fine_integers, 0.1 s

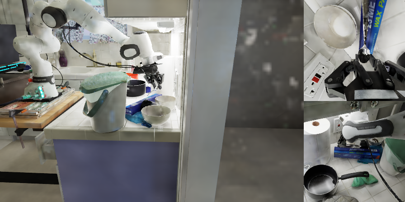R 743 -56 106, 29 23 -93, -85 51 -14, 33. Camera 754 -1189 396, -4 95 -32, 100 4 0
74335,-5592,10560,-13896,23871,701,3264

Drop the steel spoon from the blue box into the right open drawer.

71015,-5804,10573,-14222,23976,46,2
